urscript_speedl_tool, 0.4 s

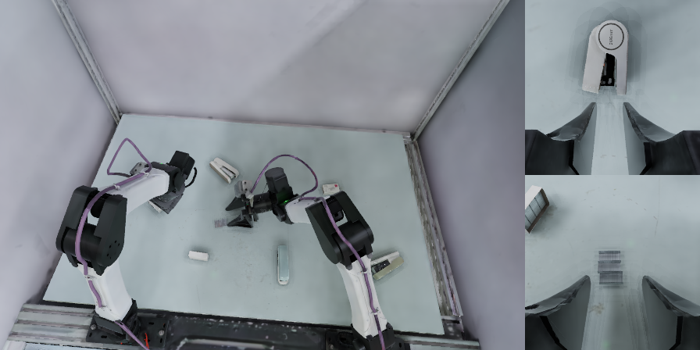R -82 905 431, -97 21 -16, -16 -2 99, 49. L -284 901 468, -50 82 27, 45 -2 89, 24. Camera 938, 2 84 54, 100 -2 0

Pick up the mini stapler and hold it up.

speedl(in_tool([-0.012, -0.002, 0.011, 0.02, 0.01, 0.00]), a=5) # right
rq_move(110) # right
speedl(in_tool([-0.005, -0.013, 0.025, 0.04, 0.00, -0.03]), a=5) # left
rq_move(186) # left
